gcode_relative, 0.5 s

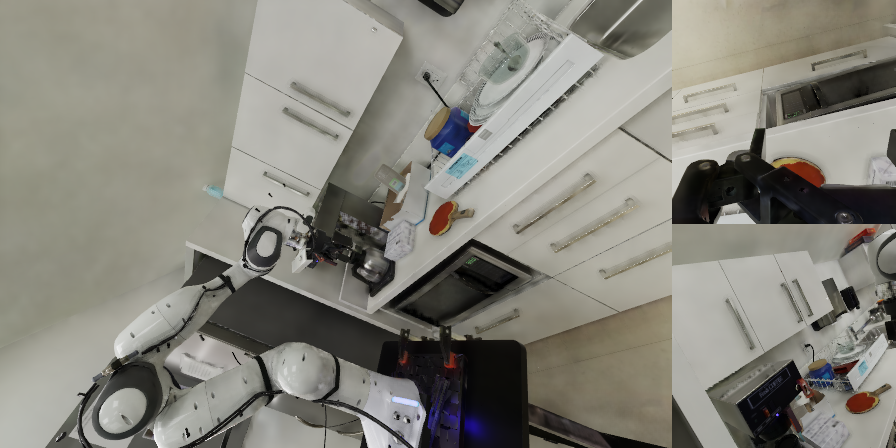R 343 -22 315, 9 4 -100, -2 100 4, 88. Camera -19 -764 544, 50 85 -16, 30 -34 -89

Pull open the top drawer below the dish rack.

G91 G1 X30.5 Y-59.6 Z-55.9 A8.6 B-4.3 C-10.6 S40.4
